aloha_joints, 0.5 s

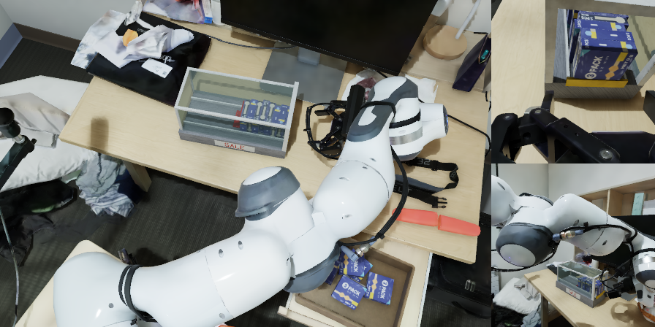R joints -45 79 36 -48 10 92 48, 662 -147 109, -5 82 -58, 98 15 12, 88. Camera 49 -212 1122, 39 17 -90, 40 -92 0
[-0.778, 1.379, 0.621, -0.834, 0.180, 1.607, 0.844, 1.00]

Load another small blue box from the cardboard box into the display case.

[-0.781, 1.356, 0.610, -0.807, 0.115, 1.520, 0.698, 1.00]
